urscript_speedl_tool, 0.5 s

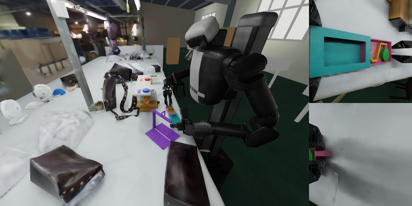R 140 646 1006, 9 87 -49, 99 -1 16, 19. L 182 653 740, -12 58 81, 99 0 15, 79. Camera 662, 0 52 86, 100 1 0

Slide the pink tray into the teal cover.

speedl(in_tool([-0.051, 0.000, 0.029, 0.00, 0.00, 0.00]), a=5) # right
rq_move(205) # right
speedl(in_tool([0.000, 0.000, 0.000, 0.00, 0.00, 0.00]), a=5) # left
rq_move(61) # left
